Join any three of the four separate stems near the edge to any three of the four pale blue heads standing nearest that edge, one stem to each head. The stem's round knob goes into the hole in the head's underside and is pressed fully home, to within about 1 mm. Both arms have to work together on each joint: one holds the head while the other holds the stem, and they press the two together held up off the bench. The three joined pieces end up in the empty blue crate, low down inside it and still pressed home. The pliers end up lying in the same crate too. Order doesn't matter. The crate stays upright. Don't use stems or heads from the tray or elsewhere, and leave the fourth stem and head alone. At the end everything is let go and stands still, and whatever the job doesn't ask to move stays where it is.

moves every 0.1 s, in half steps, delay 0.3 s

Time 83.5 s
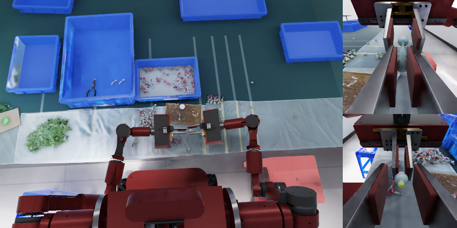C571 R523792331406534494494500600025e604794263 L521794331599511507507500400009e440787248

R524492501 L475492516496494508493
R542484503 L452484533493486516493
R552482503 L424474555490476525493
R554480503 L402468568486470533493
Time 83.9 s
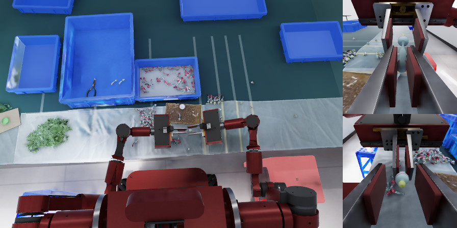C571 R523792330406534494494501600030e604794263 L521794331599511507507500400009e440787248

R556480503 L393464576486466535493
R558480504 L393462578486466535493
R558480504 L391464577486468533493
R556480503 L391466577486470531493e469480586
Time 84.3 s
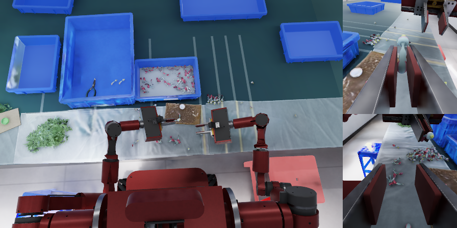C571 R533789331406534494494501600030e609793264 L506789341594529520523492403009e440787250

R552482503 L389472577488474527493e454478589
R550482503 L387480579490478527493
R528490502 L385488581491480521493
R508498500 L385490581493484518493
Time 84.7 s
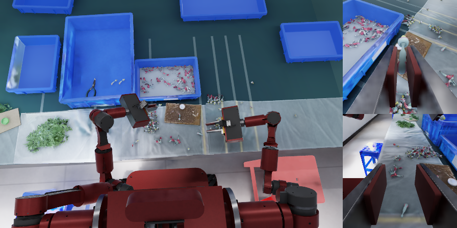C571 R546784332406534494494501600030e617791266 L481781359574556537550490414009e435783266

L385494579493486516493
L385496579495486516493
L385498579495484516493
L385498579493484516493
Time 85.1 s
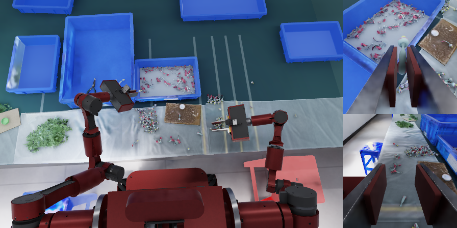C571 R551782332406534494494500600030e620790266 L456779376559569542563494422009e424777283

L389514577493486514493e421460551
L391532575495488514493e421464539
L406568562495492510493
L423592551498494506493
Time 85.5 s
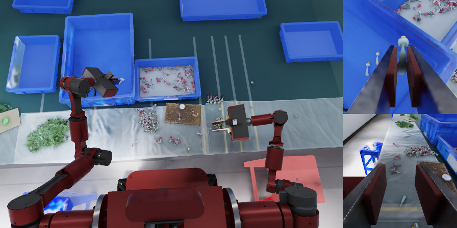C571 R551782332406534494494500600030e620790266 L433780392546577544571497430009e410769296

L442612536
L458622527
L471600516
L477574513
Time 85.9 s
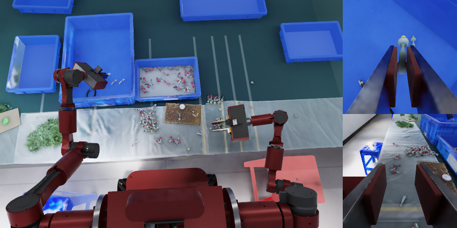C571 R551782332406534494494500600030e620790266 L415795405539581544575500434009e398765300

L488538507
L496510502
hold
hold
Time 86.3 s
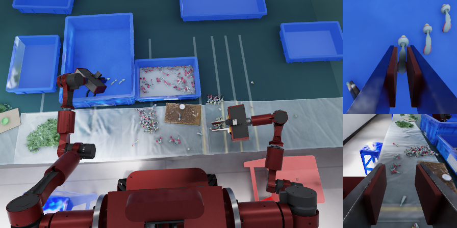C571 R551782332406534494494500600030e620790266 L409814408539581544575500434009e394766299

hold
hold
L500500500500500500519
L500500500500500500519
L500498500500500500507
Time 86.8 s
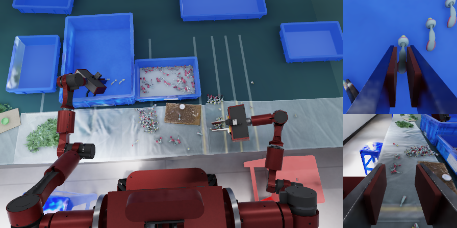C571 R551782332406534494494500600030e620790266 L409816408539581543575499434009e393766299

hold
hold
hold
hold
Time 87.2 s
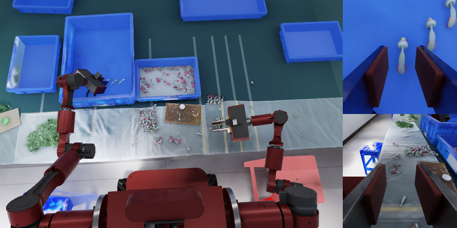C571 R551782332406534494494500600030e620790266 L409816408538581543575499434027e393766299

hold
L500476500
L500450500
L500414502
L500392500
L500382502
L500382502
L500404502
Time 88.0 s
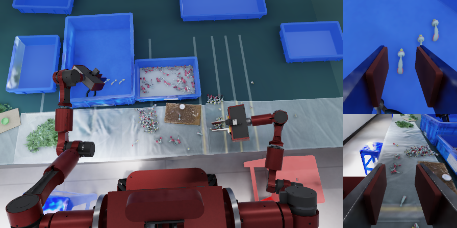C571 R551782332406534494494500600030e620790266 L409802408539581543575499434027e393763301

L500428502
L500464500
L500490500
hold
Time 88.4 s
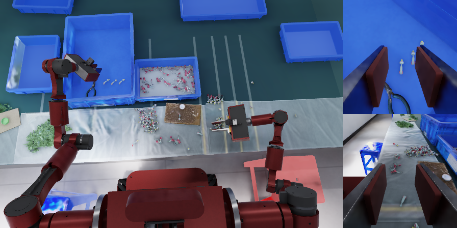C571 R551782332406534494494500600030e620790266 L409780408539581544575500434027e393757307

hold
hold
hold
hold
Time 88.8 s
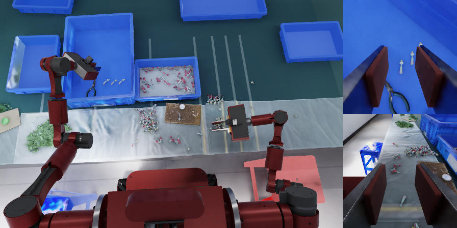C571 R551782332406534494494500600030e620790266 L409778408539581544575500434027e393755308

hold
hold
hold
hold
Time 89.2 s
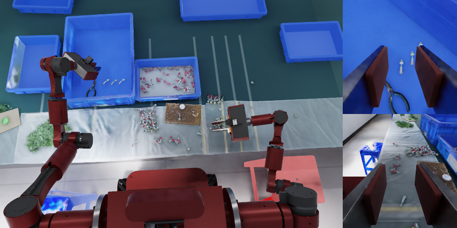C571 R551782332406534494494500600030e620790266 L409778408539581544575500434027e393755308

hold
hold
hold
hold
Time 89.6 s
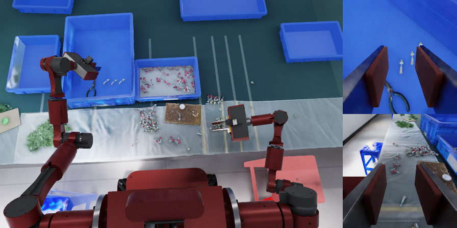C571 R551782332406534494494500600030e620790266 L409778408539581544575500434027e393755308

done
